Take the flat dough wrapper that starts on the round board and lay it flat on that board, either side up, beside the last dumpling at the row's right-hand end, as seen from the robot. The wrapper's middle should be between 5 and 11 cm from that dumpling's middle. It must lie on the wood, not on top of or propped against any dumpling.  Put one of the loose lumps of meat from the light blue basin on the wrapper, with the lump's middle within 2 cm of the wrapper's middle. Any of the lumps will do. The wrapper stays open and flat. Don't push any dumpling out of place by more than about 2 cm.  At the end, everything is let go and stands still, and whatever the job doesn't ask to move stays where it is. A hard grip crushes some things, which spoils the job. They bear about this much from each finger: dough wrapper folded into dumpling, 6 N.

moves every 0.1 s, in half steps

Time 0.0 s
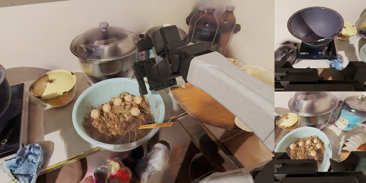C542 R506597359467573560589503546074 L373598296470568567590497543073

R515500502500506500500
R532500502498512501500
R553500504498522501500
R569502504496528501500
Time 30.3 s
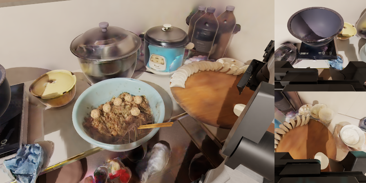C542 R596600357531582548578507438067 L373598296470568567590497543073

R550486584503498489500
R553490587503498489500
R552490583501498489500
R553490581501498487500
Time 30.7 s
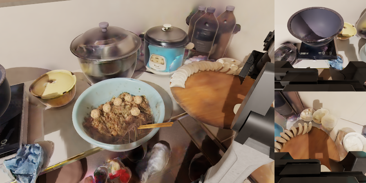C542 R603599371531581550580507440067 L373598296470568567590497543073

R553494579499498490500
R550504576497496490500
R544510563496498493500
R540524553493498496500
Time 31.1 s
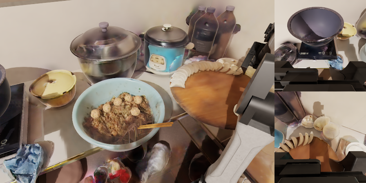C542 R611598384532579552581505442067 L373598296470568567590497543073

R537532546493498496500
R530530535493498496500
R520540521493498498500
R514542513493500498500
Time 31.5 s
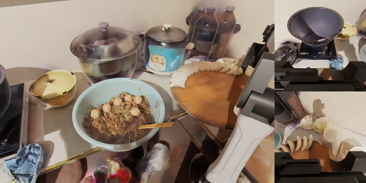C542 R615602389532580551582504443067 L373598296470568567590497543073

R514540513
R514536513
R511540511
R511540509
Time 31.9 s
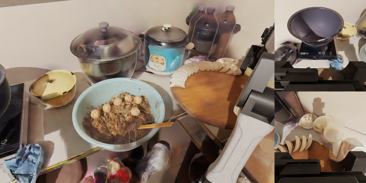C542 R615605390531581550582504443067 L373598296470568567590497543073

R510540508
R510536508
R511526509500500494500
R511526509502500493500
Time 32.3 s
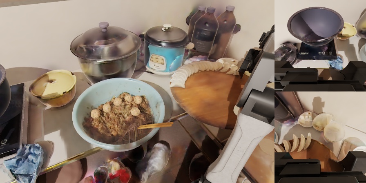C542 R615609390530581550582504443067 L373598296470568567590497543073

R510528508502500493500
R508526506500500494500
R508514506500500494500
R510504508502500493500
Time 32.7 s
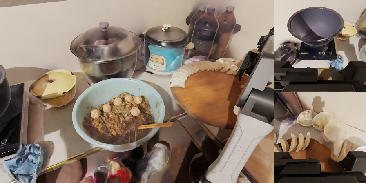C542 R615612390530582549582504443067 L373598296470568567590497543073

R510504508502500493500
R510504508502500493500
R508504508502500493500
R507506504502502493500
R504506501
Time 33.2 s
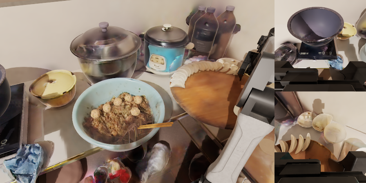C542 R616613391532580550582503443067 L373598296470568567590497543073

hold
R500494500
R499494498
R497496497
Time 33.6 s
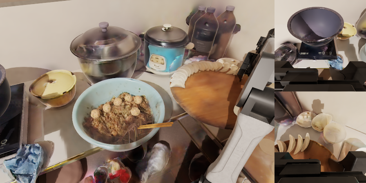C542 R617613391533580550582502443067 L373598296470568567590497543073

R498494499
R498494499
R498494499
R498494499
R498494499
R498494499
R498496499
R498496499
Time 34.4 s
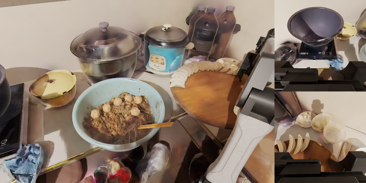C542 R617613391533580550582501443067 L373598296470568567590497543073

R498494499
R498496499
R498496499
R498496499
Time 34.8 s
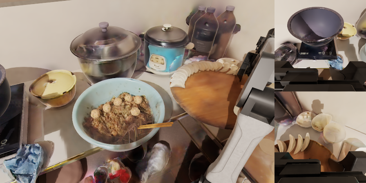C542 R617613391533580550582501443067 L373598296470568567590497543073

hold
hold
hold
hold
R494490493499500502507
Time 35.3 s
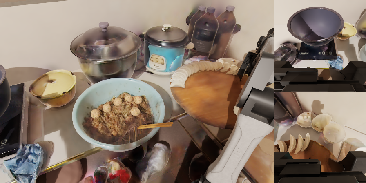C542 R617612391534580550582502443069 L373598296470568567590497543073

R488478487499500502507
R478464473
R470452460
R459452443498502501500
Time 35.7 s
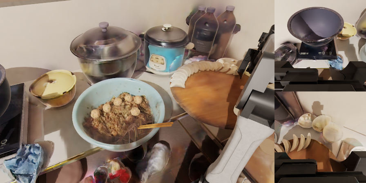C542 R614606388535578551582502443075 L373598296470568567590497543073

R449466429
R459490443493504506500
R459508441493504506500
R460518436493504506500
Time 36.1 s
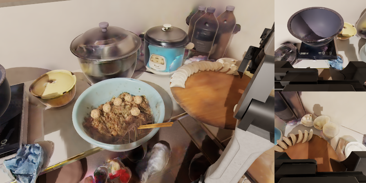C542 R607602378534579552582502443075 L373598296470568567590497543073

R459524434493504506500
R462506438499506502500
R462500438502506499500
R466502443500506500500
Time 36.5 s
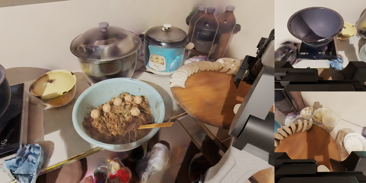C542 R599604366533580550582502443075 L373598296470568567590497543073

R466502445502506499500
R469506448502506499500
R476512457498506501500
R482508465500506500500
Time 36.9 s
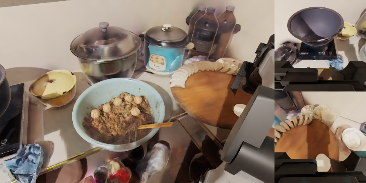C542 R593603358534579551582502442075 L373598296470568567590497543073

R486508471498508501500
R483512467496508501500
R489508476496506501500
R492510477497506503500
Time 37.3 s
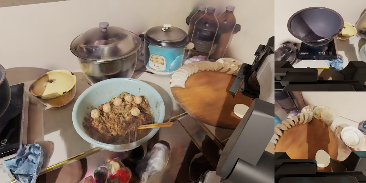C542 R590602354535578552581502442075 L373598296470568567590497543073

R492514477495506504500
R491518475493506504500
R492514477493506504500
R494514479493506504500
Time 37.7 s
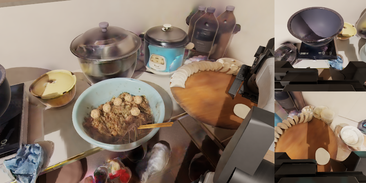C542 R589602352535578552581502442075 L373598296470568567590497543073

R492516477493506504500
R491518475493506504500
R492518477491506505500
R495516483491506505500
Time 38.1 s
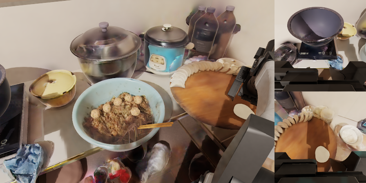C542 R588602350536577552581502441075 L373598296470568567590497543073

R499514488491506506500
R497516490491506506500
R497516490493504506500
R500514492493504504500
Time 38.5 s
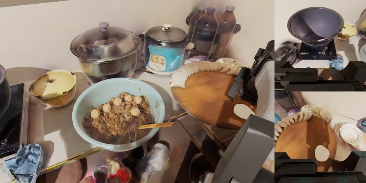C542 R587603349536578551580502441075 L373598296470568567590497543073

R501512496495502504500
R501510498
R502508499
R502506501
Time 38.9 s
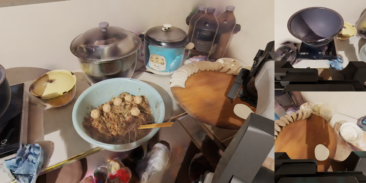C542 R587604348535580549580502440075 L373598296470568567590497543073

R502502501
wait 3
R508506508
R516512512
R521520515
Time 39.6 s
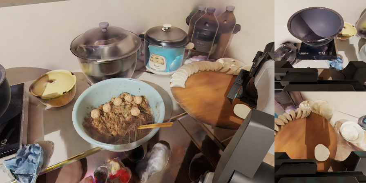C542 R588606349534581547580502440075 L373598296470568567590497543073

R523520516
R524516518508500498500
R520506519510498497500
R518502520511498495500
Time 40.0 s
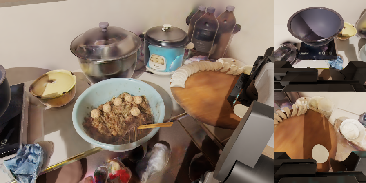C542 R590610349534583545578502438075 L373598296470568567590497543073

R514504521511496495500
R512508520509496495500
R511508518509496495500
R511506518509496495500
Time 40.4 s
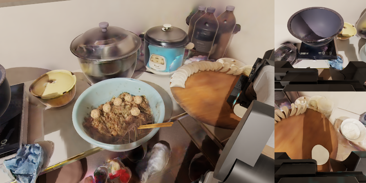C542 R590612349534582545578502438075 L373598296470568567590497543073

R509502518509496495500
R509496518509496495500
R511492518509496495500
R509494518509496495500
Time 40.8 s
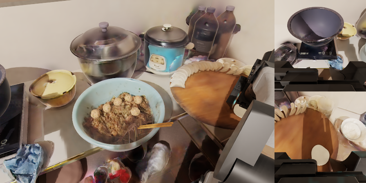C542 R590613349534582545578502438075 L373598296470568567590497543073

R509494516509496495500
R509494516509496495500
R508494514507496496500
R505494509506496498500
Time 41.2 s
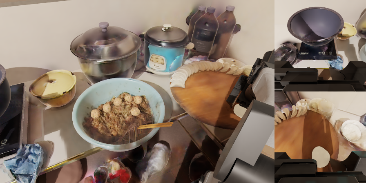C542 R591612351535580548579503438075 L373598296470568567590497543073

R504496505
hold
hold
hold
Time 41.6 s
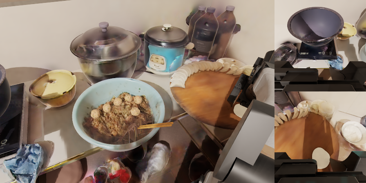C542 R591612351535580550579503439075 L373598296470568567590497543073

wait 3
R501502498
R501504498
R503504497
R501506498
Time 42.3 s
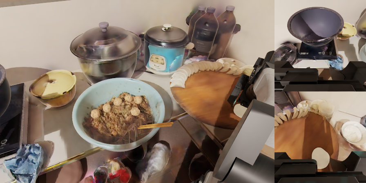C542 R591612351535580549579503439075 L373598296470568567590497543073

R501506498
R500508500
R500506500
R501504502
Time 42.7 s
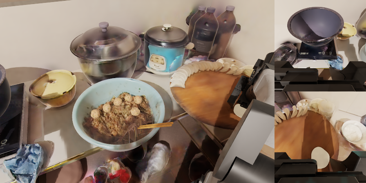C542 R591613350534580549579503439075 L373598296470568567590497543073

R501504502
R500500500
hold
hold
hold
R500502500498500499500
R500502500497500497500
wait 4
R500502500496500495500
R500504500494500493500
R499502498495500495500
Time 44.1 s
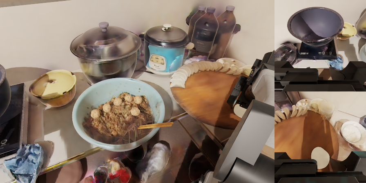C542 R591613351536580548580500440074 L373598296470568567590497543073

hold
hold
hold
hold
hold
hold
hold
R499504498501502502500
R499504498501500504500
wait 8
R500502500
R500502500502500506500
hold
hold
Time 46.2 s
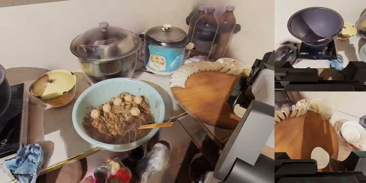C542 R592613350536580548580500439074 L373598296470568567590497543073

hold
hold
hold
hold
R498502501
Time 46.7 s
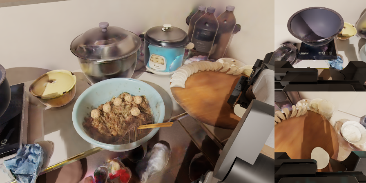C542 R592613350535580548580501439074 L373598296470568567590497543073

hold
R498502501501500502493
R498502501501500502493
R496502501
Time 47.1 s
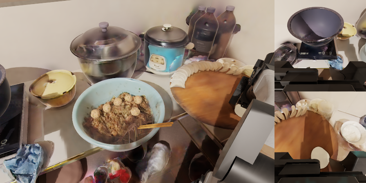C542 R592613350536580548579501439068 L373598296470568567590497543073

R494502502
R494502502
R494502502
R494502502
R494502502
R496502501
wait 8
R498496499
R498490499
R498478499
R498468501
R498456499
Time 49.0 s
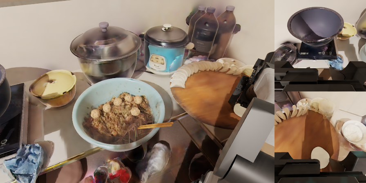C542 R591613351532581549580504440069 L373598296470568567590497543073

R503444497
R509438494500504492500
R511440493499504490500
R510456491499504490500
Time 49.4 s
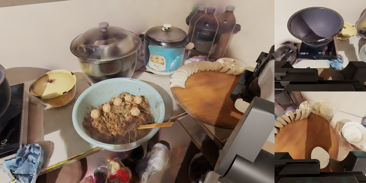C542 R591607351531581550580506441069 L373598296470568567590497543073

R510468491497504490500
R512476491497504490500
R512474492499504490500
R513472494501504489500
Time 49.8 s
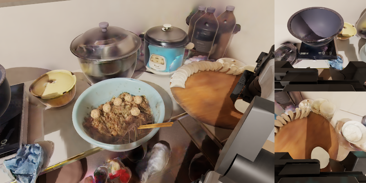C542 R590607351530582548580506440069 L373598296470568567590497543073

R515470496501504489500
R514472496501504489500
R511478495501504489500
R509490494500502492500
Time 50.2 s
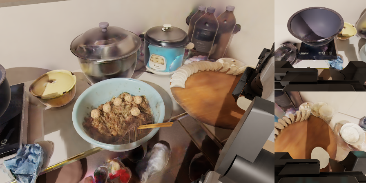C542 R591605351533581549580504440069 L373598296470568567590497543073

R504494493
R503494495
R501494496
hold
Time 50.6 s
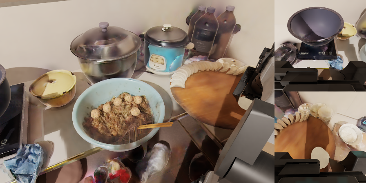C542 R592604351535580549579503439069 L373598296470568567590497543073

hold
hold
R500504500
R500504500
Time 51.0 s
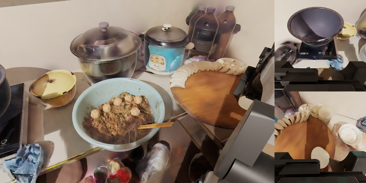C542 R592603350535580549579503439069 L373598296470568567590497543073

R500504500
R500504500
R498504501
R498504501
R498504501
R498504501
R498504501
R498504501
hold
